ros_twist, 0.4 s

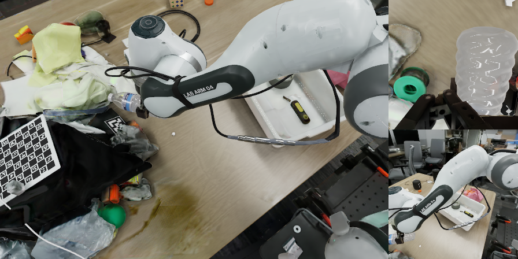R 699 376 63, 11 9 -99, -68 73 -1, 55. Camera 245 499 794, 38 -25 -89, -55 -84 0

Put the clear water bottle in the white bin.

twist: {linear: {x: -0.061, y: -0.120, z: 0.132}, angular: {x: 0.01, y: 0.00, z: -0.32}}
gripper: {position: 0.015}
